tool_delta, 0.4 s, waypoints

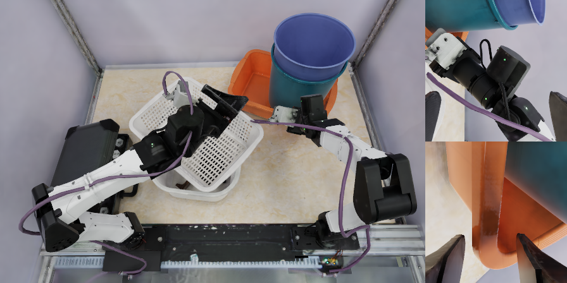R 314 857 544, 5 76 65, 23 -64 73, 37. L 33 604 430, 50 20 84, 39 -92 -1, 83. Camera 968, -3 88 48, 100 4 0

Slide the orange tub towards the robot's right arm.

R501499509501502500501 L500500500499499500501
